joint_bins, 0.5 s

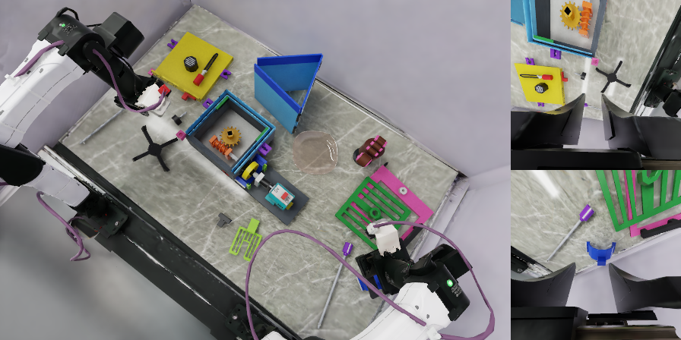R joints -24 107 91 -73 -10 -81, 318 -452 126, 9 16 -98, 84 -54 -1, 71. L joints 0 98 101 -88 25 81, 315 267 223, 7 -43 -90, -99 -14 -1, 34. Camera 201 -149 883, 20 15 -97, 58 -81 0

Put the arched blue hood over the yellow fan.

109 138 142 122 123 118 208 128 128 128 128 128 128 102
